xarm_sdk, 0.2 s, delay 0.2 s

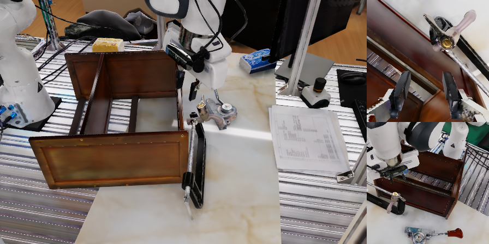R 560 -76 236, -18 4 -98, 76 -62 -17, 45. Camera 695 -801 782, -14 73 -67, 98 19 0
arm.set_servo_cartesian([559.9, -75.9, 235.6, -170.3, 4.6, 51.7])
arm.set_gripper_position(483)

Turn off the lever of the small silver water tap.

arm.set_servo_cartesian([598.9, -110.0, 226.2, -165.2, 2.3, 73.4])
arm.set_gripper_position(341)
